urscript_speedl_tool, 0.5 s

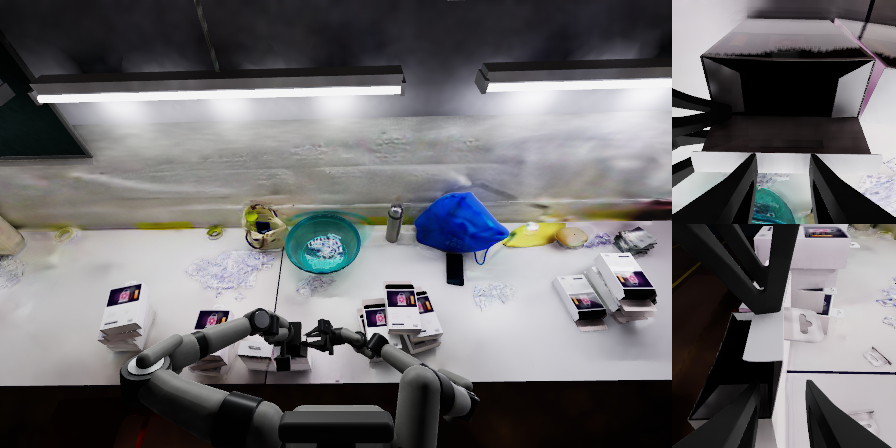R -135 1116 429, -98 22 -3, -2 1 100, 28. L -186 1068 417, 0 98 19, -100 1 -3, 32. Camera 1289, -2 76 65, 100 3 0

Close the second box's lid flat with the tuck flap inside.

speedl(in_tool([-0.010, -0.002, -0.104, -0.01, -0.02, 0.02]), a=5) # right
rq_move(86) # right
speedl(in_tool([-0.053, 0.002, 0.026, -0.01, 0.35, 0.00]), a=5) # left
rq_move(72) # left
